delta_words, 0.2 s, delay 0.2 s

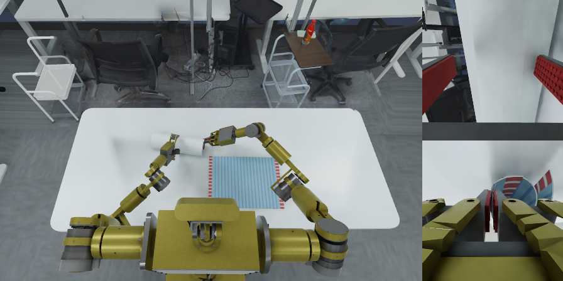R -12 1257 711, -77 62 14, -18 0 -98, 3. L -170 1241 688, 22 62 76, -11 79 -61, 83. Camera 1320, 2 87 49, 100 -2 0

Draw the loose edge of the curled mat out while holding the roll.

R right 0 tipaway 0 close 3 L right 1 up 23 near 1 tipnear 3 tipleft 1 close 7
